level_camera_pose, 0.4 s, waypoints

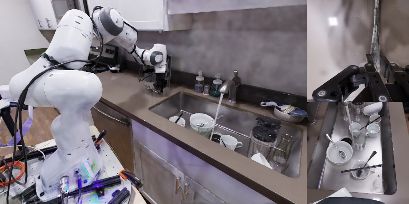R 46 453 1032, 1 100 -3, 74 1 67, 17. Camera 467, -1 46 89, 100 2 0
R511613508501600497574501567017

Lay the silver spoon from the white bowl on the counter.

R511613507501600496574502567037
